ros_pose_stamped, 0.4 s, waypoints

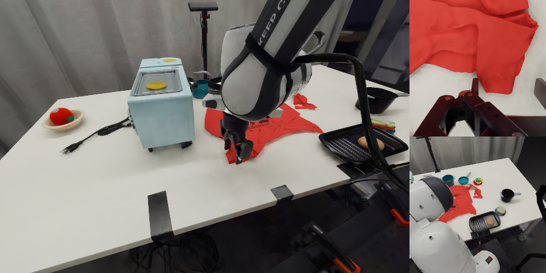R 474 154 25, 0 -1 -100, -100 3 0, 69. Camera 159 382 404, 72 -30 -62, -41 -91 -3
pose: {position: {x: 0.4745, y: 0.1538, z: 0.0246}, orientation: {x: 0.696, y: -0.718, z: 0.003, w: 0.003}}
gripper: {position: 0.0694}

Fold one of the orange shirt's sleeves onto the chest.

pose: {position: {x: 0.4854, y: 0.1564, z: 0.0083}, orientation: {x: 0.703, y: -0.712, z: 0.001, w: 0.000}}
gripper: {position: 0.0696}
